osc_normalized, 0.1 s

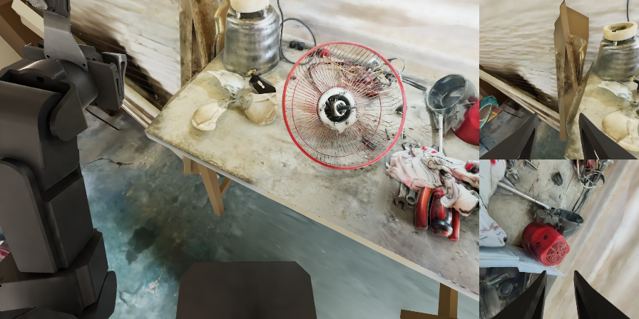R 462 -502 206, 64 -6 -76, 77 8 64, 29. L 532 237 218, 96 -4 -27, -10 -97 -22, 44. Base. Camera 216 26 432, 50 0 -87, -1 -100 0

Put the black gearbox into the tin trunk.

[0.000, 0.000, 0.000, 0.000, 0.000, 0.000, 0.39, 0.000, 0.000, 0.000, 0.000, 0.000, 0.000, 0.09, 0.028, 0.012, 0.015]
